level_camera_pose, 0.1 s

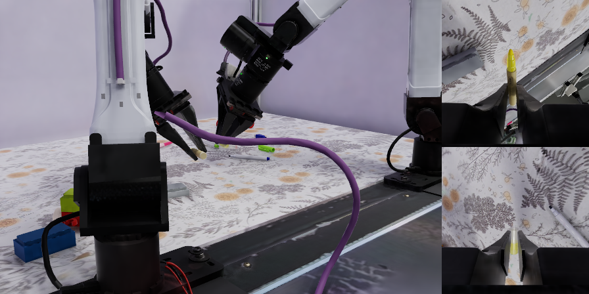R 0 201 907, -55 79 28, 81 43 40, 12. L -43 182 727, 53 84 7, 80 -53 29, 10. Camera 258, 0 24 97, 100 0 0
R500550477445579528581543540012 L489546432553584507580447529010

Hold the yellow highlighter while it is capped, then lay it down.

R493542470434565538573567514000 L494542440568571516570430512000
